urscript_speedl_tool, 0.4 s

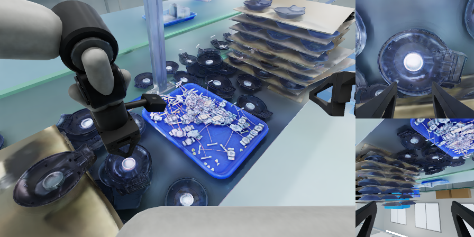R 302 204 261, -5 63 77, -100 -4 -3, 89. L -122 333 234, 1 100 0, 56 -1 -83, 42. Base. Camera 466, 0 72 70, 100 0 0

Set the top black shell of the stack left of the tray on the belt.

speedl(in_tool([0.000, 0.000, 0.000, 0.00, 0.00, 0.00]), a=5) # right
rq_move(3) # right
speedl(in_tool([-0.001, -0.002, 0.092, 0.00, -0.01, 0.08]), a=5) # left
rq_move(134) # left
set_base([0.000, 0.000, 0.000])
